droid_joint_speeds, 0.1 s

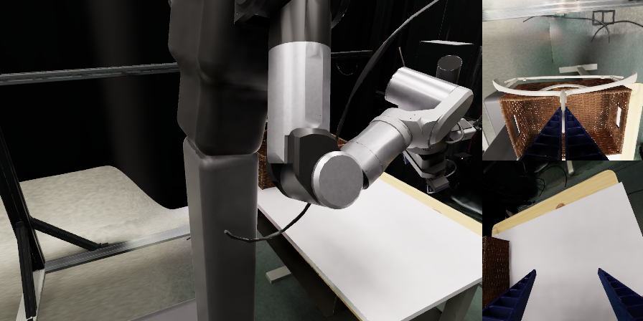R joints 1 -23 -7 -129 -39 81 -65, 368 -225 231, 59 28 -75, -11 -90 -42, 88. L joints -30 62 3 -76 55 104 9, 365 510 274, 1 11 -99, 100 -7 0, 6. Camera -300 -676 594, 37 82 -43, 91 -41 0

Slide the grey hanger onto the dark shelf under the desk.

[-0.23, -0.03, -0.16, 0.21, -0.26, 0.20, 0.18, 0.19, -0.12, 0.14, 0.06, -0.03, 0.10, 0.19, 0.00, 1.00]
